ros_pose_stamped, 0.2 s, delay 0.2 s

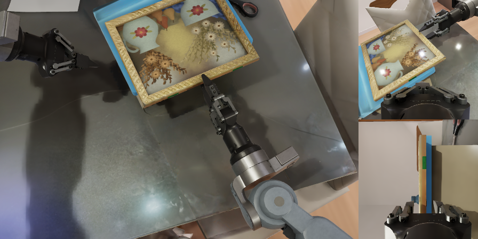R 606 67 156, 87 50 -1, -1 0 -100, 40. L 602 294 215, 17 -68 -72, -97 0 -24, 0. Camera 174 93 1028, 37 2 -93, 6 -100 0
right_pose: {position: {x: 0.6062, y: 0.0671, z: 0.1560}, orientation: {x: -0.613, y: 0.357, z: -0.353, w: 0.611}}
right_gripper: {position: 0.0401}
left_pose: {position: {x: 0.6017, y: 0.2938, z: 0.2151}, orientation: {x: 0.622, y: -0.686, z: 0.334, w: 0.175}}
left_gripper: {position: 0.0000}

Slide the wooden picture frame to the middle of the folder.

right_pose: {position: {x: 0.5957, y: 0.0610, z: 0.1569}, orientation: {x: -0.612, y: 0.355, z: -0.354, w: 0.611}}
left_pose: {position: {x: 0.6017, y: 0.2941, z: 0.2151}, orientation: {x: 0.623, y: -0.686, z: 0.333, w: 0.175}}
